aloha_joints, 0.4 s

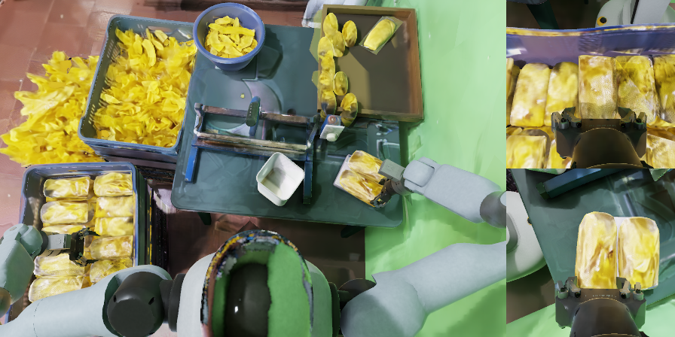R joints 57 31 -141 97 58 -15 -22, 361 -405 56, 5 11 -99, 90 -43 0, 73. L joints 119 -17 -42 -74 -3 -30 44, 125 556 -38, 4 -35 -94, -99 -12 0, 84. Camera 47 9 1297, 29 1 -96, 6 -100 1
[2.073, -0.303, -0.737, -1.285, -0.044, -0.523, 0.771, 0.82, 0.999, 0.550, -2.452, 1.688, 1.013, -0.261, -0.392, 0.71]

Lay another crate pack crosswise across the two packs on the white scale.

[2.001, -0.309, -0.663, -1.271, -0.029, -0.514, 0.759, 0.81, 0.940, 0.549, -2.410, 1.663, 1.007, -0.260, -0.385, 0.32]
